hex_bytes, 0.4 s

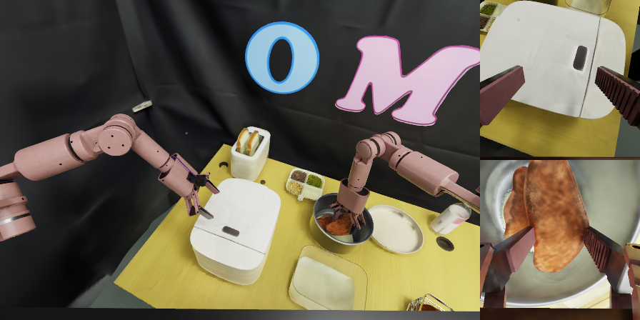R 372 744 409, 8 99 -14, 54 -17 -83, 59. L -74 578 383, 57 82 -8, -13 -1 -99, 81. Base. Camera 841, 0 71 70, 100 0 0

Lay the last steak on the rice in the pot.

80580F9277FA805800C65800800800800800800001800800800
